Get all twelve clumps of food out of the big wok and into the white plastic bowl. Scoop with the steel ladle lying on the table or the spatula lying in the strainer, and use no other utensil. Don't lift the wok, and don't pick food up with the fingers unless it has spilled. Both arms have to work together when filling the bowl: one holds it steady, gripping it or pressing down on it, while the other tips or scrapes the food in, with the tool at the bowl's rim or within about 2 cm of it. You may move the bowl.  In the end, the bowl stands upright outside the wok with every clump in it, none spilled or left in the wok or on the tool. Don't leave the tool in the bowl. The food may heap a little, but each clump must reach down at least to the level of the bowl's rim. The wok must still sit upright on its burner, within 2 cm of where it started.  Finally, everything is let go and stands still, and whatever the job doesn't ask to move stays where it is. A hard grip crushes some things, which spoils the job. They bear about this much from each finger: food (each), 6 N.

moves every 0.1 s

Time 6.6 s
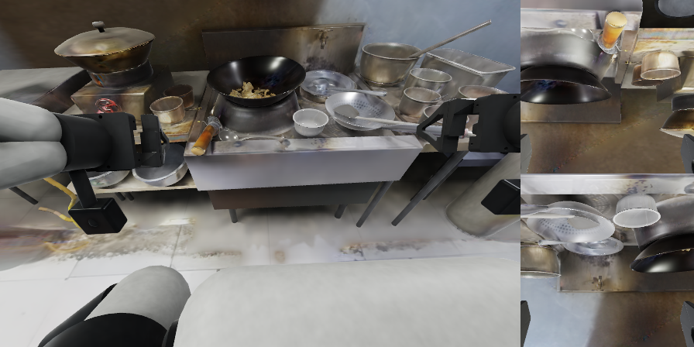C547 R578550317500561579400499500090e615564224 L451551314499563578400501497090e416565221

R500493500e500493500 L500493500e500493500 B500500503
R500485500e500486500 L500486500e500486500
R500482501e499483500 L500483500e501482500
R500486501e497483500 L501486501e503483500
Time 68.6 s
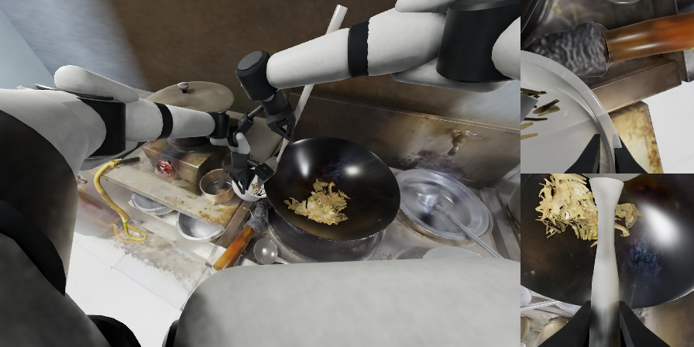C547 R519584362541591502491502600016e556512303 L483629347500593463438471427007e447531299

R502492505
R502494504
R501496502
R501498501
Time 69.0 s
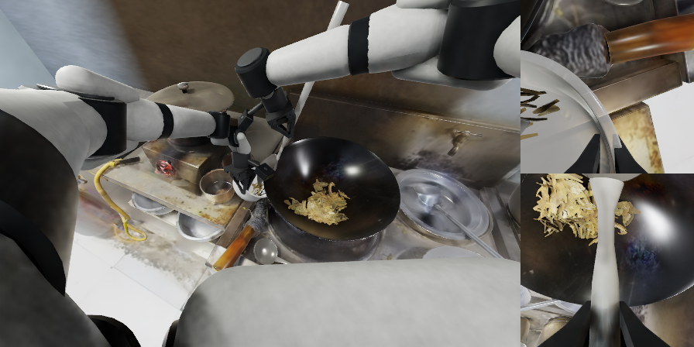C547 R519583362541591503492500600016e556511303 L483629346500593463438471427007e447531299

R501498501
hold
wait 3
R507500499500499503490
R515500498500499506490
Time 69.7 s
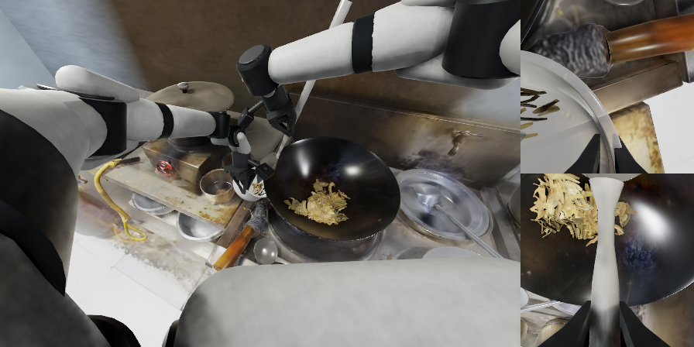C547 R519582363539592505491498600016e559511302 L484629347501593463438471427007e447531299

R529503497500499510490
R538507496500499512490e549495486
R536508496499500511490e542496484
R535506496500500505490 L500499500
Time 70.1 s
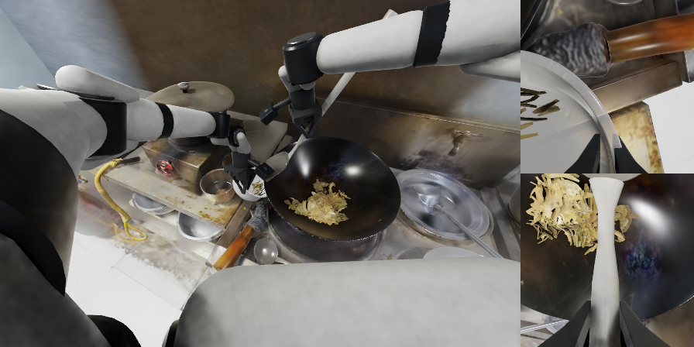C547 R530583364526596505491497600016e572510300 L483629348501593463438471427007e446531300

R534506495501499502490 L500499501
R527508494
R528510493500501497490 L500499507501501500494
R533511493501501493490 L501499512502503500494
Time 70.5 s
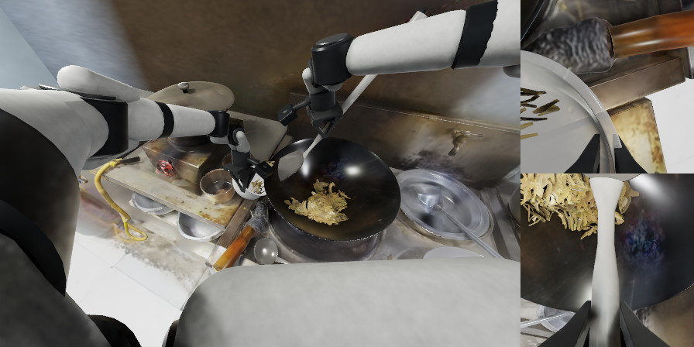C547 R543585363527596508491495599016e581509295 L482628350501593464438472427007e447531300

R525509494500501494490 L501499510502503500494
R526504497501501494490 L502501505
R531503498503501492490 L501501506500502500494
R527505496502501493490 L500500505
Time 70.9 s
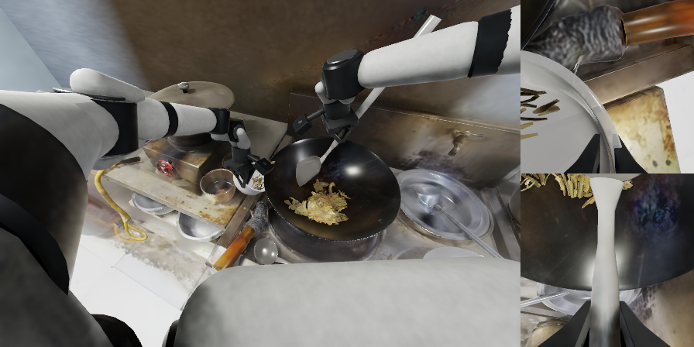C547 R555588362537592509493494600016e584508293 L482628354500594466437474427007e449532302

R526507496501502493490
R528506497502501492490
R523506497501500494490
R525507496501501494490
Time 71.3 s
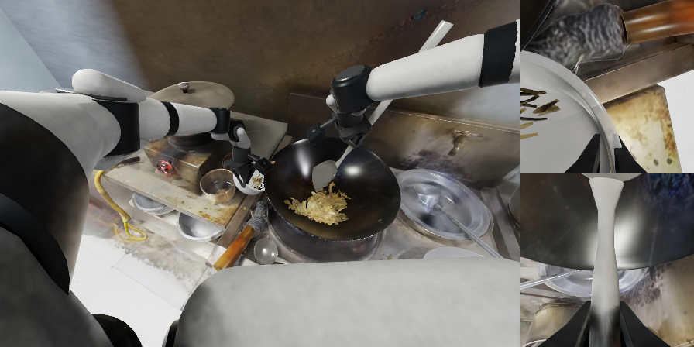C547 R565591361546588510494492599016e585508292 L482628354500594466436474428007e449533302

R530507497503501492490
R525508496501501493490
R526509496501502493490
R529510497502502492490
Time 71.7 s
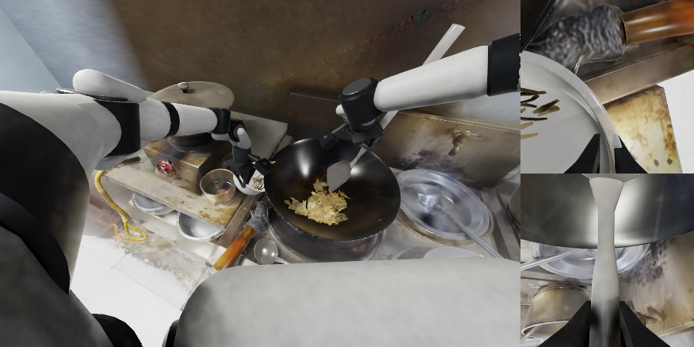C547 R576593361555583512495489599016e587509291 L482629354500594466436473428007e449533302

R524511495501501493490
R521516497500501495490
R524521499501501495490
R523527500501501495490e507520506
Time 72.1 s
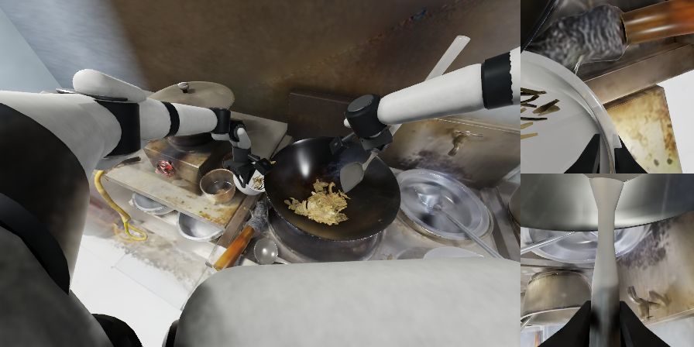C547 R585596361561578514496486599016e587511291 L482629354500594466436473428007e449533302

R514533497498500497490e506523508
R503527496498500498490
R498518497499501497490
R488512500499499497490
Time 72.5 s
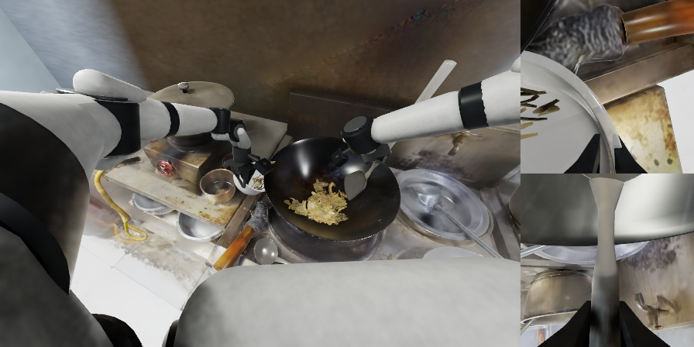C547 R588606361565575513496486599016e587518295 L482629354500594466436473428007e449533302

R484513499499498498490
R487514499498496502490
R492516500497495505490
R501518500497494511490
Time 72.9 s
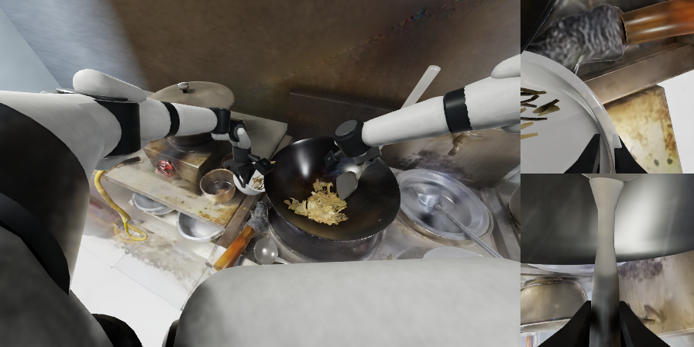C547 R583609364562577517490486599016e587521296 L482629354500594466436473428007e449533302

R509520499497494515490
R516523496497496517490
R518527494498497519490
R514530494498497520490
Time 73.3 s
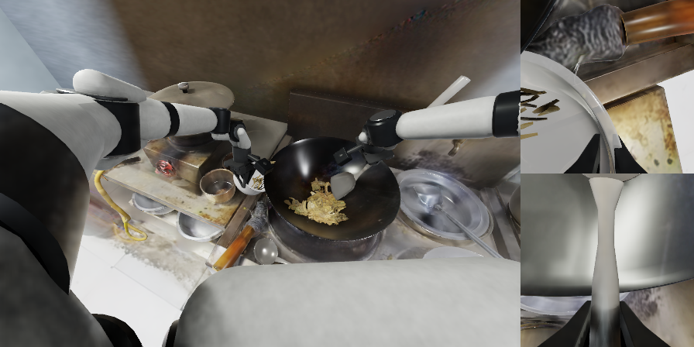C547 R589614366544588520488484598016e597522289 L482629354500594466436473428007e449533302

R511532493497497520490
R500531492496498517490
R490530491495499514490
R477526490495500511490
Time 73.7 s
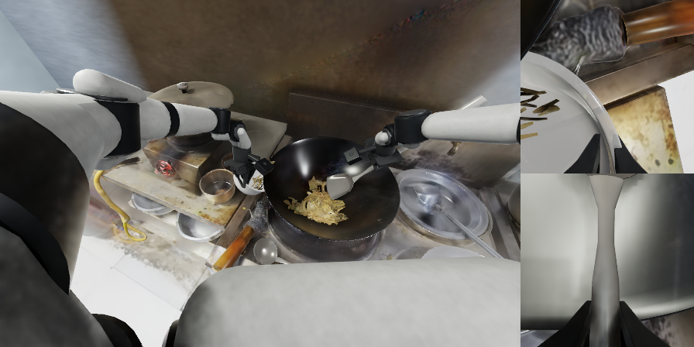C547 R594620366524595519491482598016e604526284 L483628353500594466436473428007e450533301

R469524487495500509490e503516503
R465522487497499509490e503516502
R462524484496498510490
R470525483496499511490
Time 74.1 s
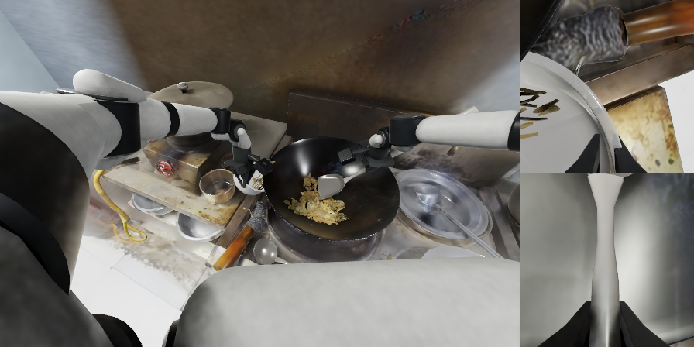C547 R588624366516597520496481598016e605530284 L483628353499594466436473428007e450533301

R472526484496498512490 Le504496501
R471527485496497515490 Le504496501
R471527485495496516490
R479526486495498515490 L502498502
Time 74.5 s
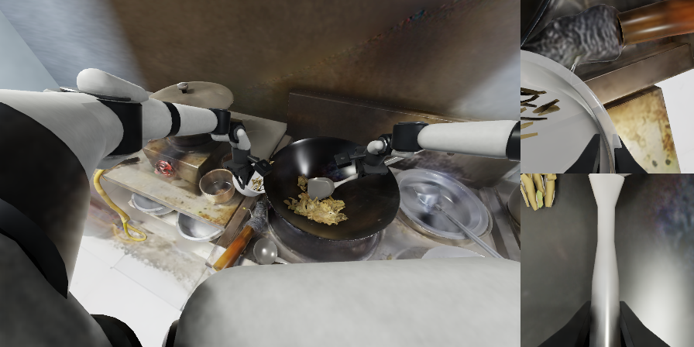C547 R583630364500598518498482598016e607533283 L483629352499594465436472428007e451532301

R484522488496499514490 L502498502
R477520489497498514490 L501498501
R470517490497498514490
R462513491497497513490
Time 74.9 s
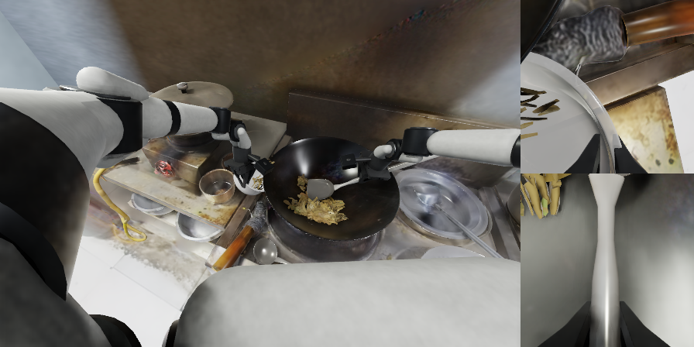C547 R584634363490598516504484599016e608536282 L483628353499594466436473428007e451532301

R456509492498496511490
R455506493499495510490
R454505494499495510490
R456505494499495509490
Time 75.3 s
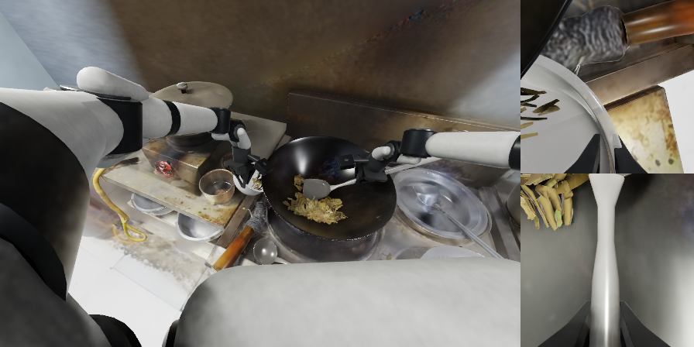C547 R581635362486598516506485599016e608537282 L483629353499594465436473428007e451532301

R456504494499495509490
R455503494499495509490e499511502
R455503494499494509490e499511502
R456504493498494509490
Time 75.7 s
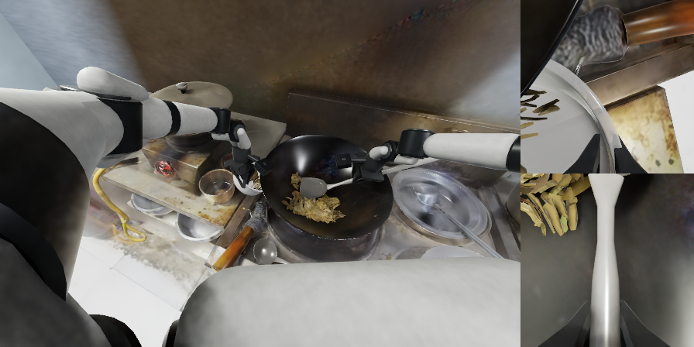C547 R578634362484597517507484598016e609538282 L483629353499594465436473428007e451532301

R458504492498494509490
R459504492498494509490
R459504492498494509490
R459503492498494508490
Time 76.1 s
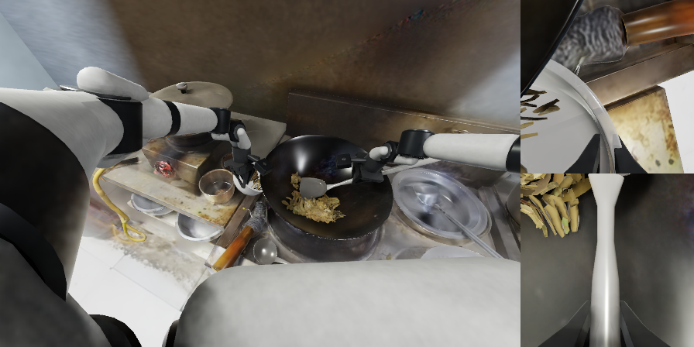C547 R578635362483597517508485598016e609538282 L483629353499594465436473428007e451532301

R459503492498493508490
R459503492498493508490
R459503493498493508490
R459503493498493508490
R459503493498493508490
R460503493498493508490
R459503493498494508490
R459503493498493508490
R459503493498493508490
R459503493499493508490
R500500500500500500490 L500500500 B500500500
hold
R497501499
R494502497
R494502497
R498498498
R501494499
R509482503498498498490
R514471508497497496490
R519457518497495493490
R524452525496495490490
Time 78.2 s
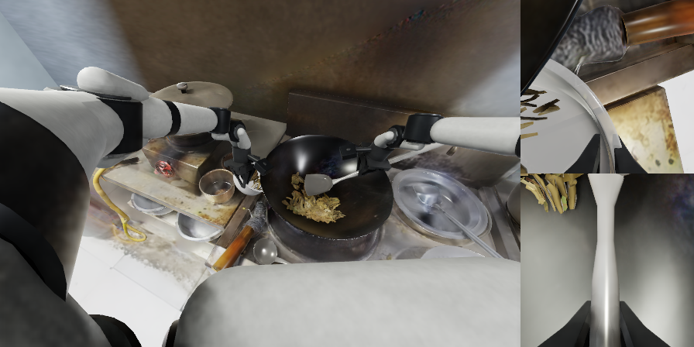C547 R583624365489599510502490600016e608534283 L483629353499594465436473428007e451532301

R522453526496495490490
R513457524496494491490e492493511
R507470516497495494490e495497508
R505482509498497496490
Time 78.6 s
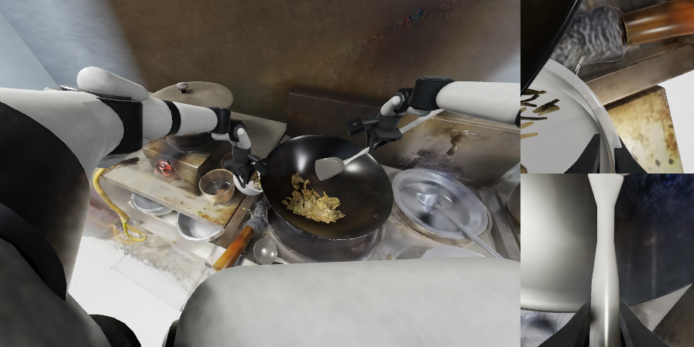C547 R589609375500600507495493600016e605530286 L483629353499594465436473428007e451532301

R505495500497499498490
R503498499
R501498499
R501497499
R502497499
R502497499
